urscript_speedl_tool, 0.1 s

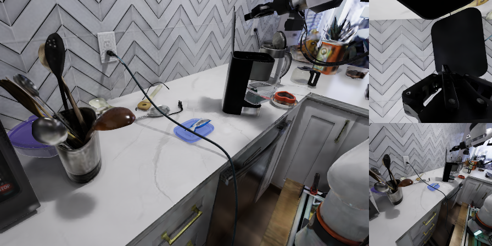R 250 76 910, -69 43 58, -67 -6 -74, 1. Camera 469, 3 53 84, 100 -6 0

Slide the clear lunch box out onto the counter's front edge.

speedl(in_tool([0.113, -0.228, -0.086, 0.46, 0.48, 0.60]), a=5)
rq_move(254)
